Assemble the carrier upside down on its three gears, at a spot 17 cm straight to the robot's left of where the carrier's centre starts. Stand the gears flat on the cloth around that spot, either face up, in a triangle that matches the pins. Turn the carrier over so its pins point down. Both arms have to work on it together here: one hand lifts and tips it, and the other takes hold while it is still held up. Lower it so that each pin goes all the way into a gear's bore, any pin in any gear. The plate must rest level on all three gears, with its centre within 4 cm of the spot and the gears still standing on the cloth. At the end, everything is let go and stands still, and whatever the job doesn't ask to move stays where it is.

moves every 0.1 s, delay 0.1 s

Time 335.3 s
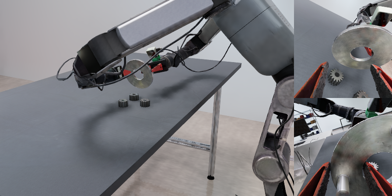C518 R499577563448504415419529550043 L474580562553515583580459456060

R499487492494498506490 L502501500502498497500
R499487492494498506490 L501500501502498497500
R499488492494498505490 L501500500502499497500
R499488492495499505490 L501501500502499498500
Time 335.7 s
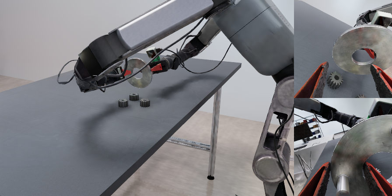C518 R498576562449497414417528548043 L474580563551510585580458457060

R500488493495499505490
R501488494495498504490 L502501500501499498500
R500489494495498505490 L501500500502499498500
R500489494496498505490 L501501500502499498500
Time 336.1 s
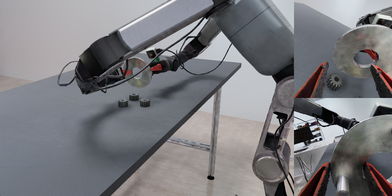C518 R498575561449493414416528547043 L474580563550507587580458458060

R500488493496499505490
R501487493495499505490 L502501500501499498500
R501488494495498504490 L502500500502499498500
R500489494496498504490 L502500500
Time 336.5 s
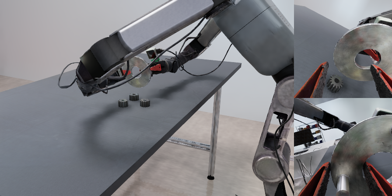C518 R497575560449489415416527547043 L474580563548505588580457458060

R500488494496499505490 L501500500501499498500
R500488494495499505490 L501500501502499498500
R501488494495498504490 L501500501502499498500
R500489494496498504490 L501500500502498498500
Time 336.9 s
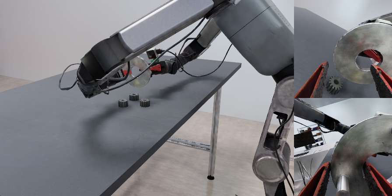C518 R497574560450485415415526546043 L474580563547502588580456459060

R501488495496498504490
R501489495497499504490
R501490496497499503490
R501490496497499502490
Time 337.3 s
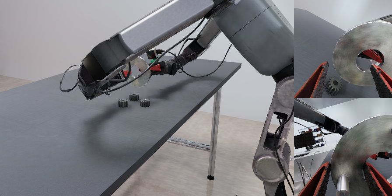C518 R496574559450484415414525545043 L474580563546500589580456459060

R502489496498498503490
R502491497499499503490
R501493498
R500496499
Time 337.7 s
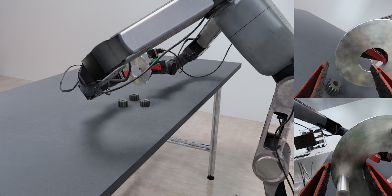C518 R497572558451481415414524544043 L474580563546500589580456459060

hold
hold
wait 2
L503500508
L511499523500501501500
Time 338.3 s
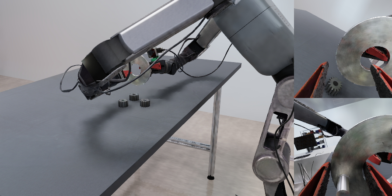C518 R497572558451481415413524544043 L474580563546500589580456459060

L514498528
L513496520
L505498508
hold
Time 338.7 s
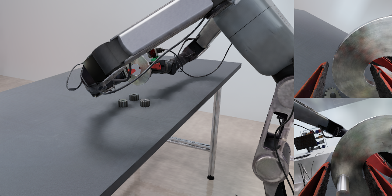C518 R497572558451481415413524544043 L479579570546500589579456458060

hold
hold
hold
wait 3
L500500500500500500460
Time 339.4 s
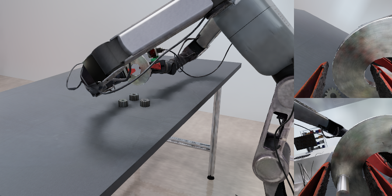C518 R497572558451481415413524544043 L478579570546500589580456458060

L500500500500500500460
L500500500501500500460
L501500500501500500460
L501500500500500500460
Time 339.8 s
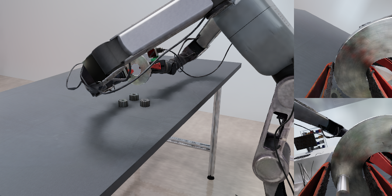C518 R497571558452481415413524544043 L478580571546500589580457459044

L500500500500500500460
L500500500
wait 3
R500500500499500499514
R500500500499500499514
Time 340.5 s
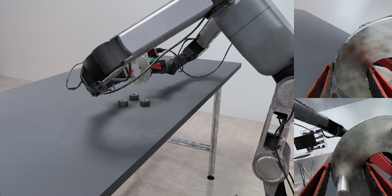C518 R497571558452481415413524544043 L478580571546500589580457459044

R500500500500500500513
R500505500
R500506500 L499498500
R500505501 L500498500
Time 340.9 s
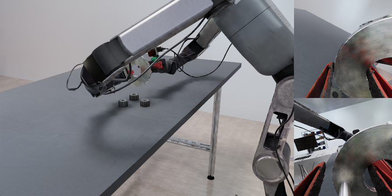C518 R497570558452479415413524543056 L478580570546501589581457459044

R500505501 L500498500
R502504506 L500498500
R505503511 L500498500
R507503515 L500498500
R507502517
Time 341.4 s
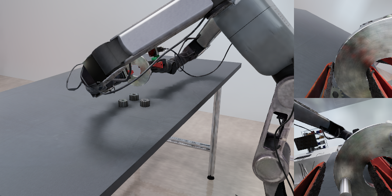C518 R498570560452480414413524543057 L478580570545501589581457459044

R507502516 L499501496497504500490
R508502516 L497503491493508500490
R507499515 L495505490490509502490
R507496515 L495505492490509503490
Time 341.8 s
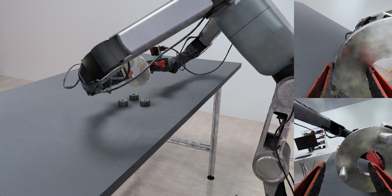C518 R501570565452480415413524543057 L478581568552507585577453457044

R506494514 L496505493489509503490
R506493514 L496505494488509503490
R505493514 L497504496488509503490
R505492515 L497504496487508504490
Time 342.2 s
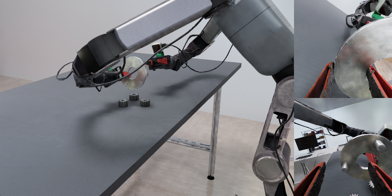C518 R503568569452480415413524543057 L476584564562522576573447456044

R503496510 L498502499493505503490
R503496510 L498501500493504503490
R504495510 L498504499489505503490
R504495510 L497502500492505503490
